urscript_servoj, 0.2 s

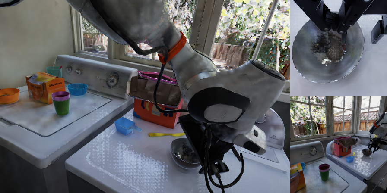R joints -18 37 -10 -92 27 128 -11, 646 -272 51, 15 21 -97, -52 -81 -26, 43. Camera 231 -368 424, 70 59 -39, 67 -73 10
servoj([-0.3217, 0.6444, -0.1796, -1.6065, 0.4799, 2.2379, -0.1974])
rq_move(127)

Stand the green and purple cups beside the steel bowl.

servoj([-0.3206, 0.6293, -0.1841, -1.6138, 0.4726, 2.2269, -0.1936])
rq_move(126)
